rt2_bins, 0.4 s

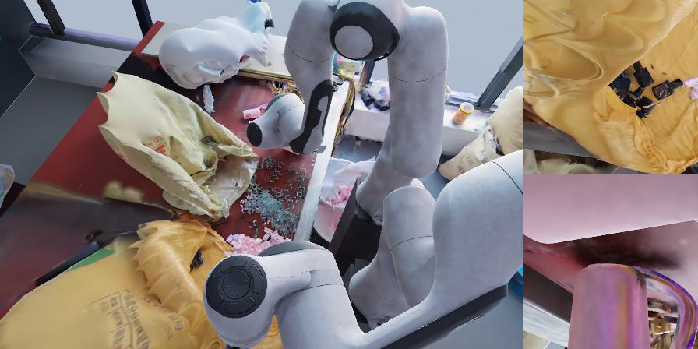R 245 -334 55, -55 -63 -55, 77 -63 -5, 30. L 298 361 312, 0 -1 -100, 2 -100 1, 78. Camera 248 471 1002, 11 -53 -84, -98 -20 0

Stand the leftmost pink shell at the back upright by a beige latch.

0 128 129 122 129 128 128 191 128 128 128 128 128 128 0
